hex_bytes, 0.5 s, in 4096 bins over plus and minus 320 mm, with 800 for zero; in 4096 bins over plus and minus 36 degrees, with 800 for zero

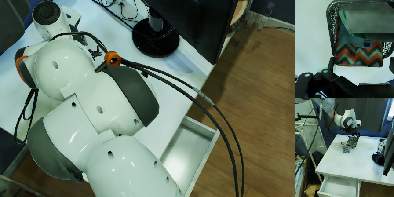R -284 930 643, -10 94 32, -95 0 -30, 88. Camera 1051, 0 90 44, 100 0 0

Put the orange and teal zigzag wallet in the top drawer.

8028007FF8008008007E9
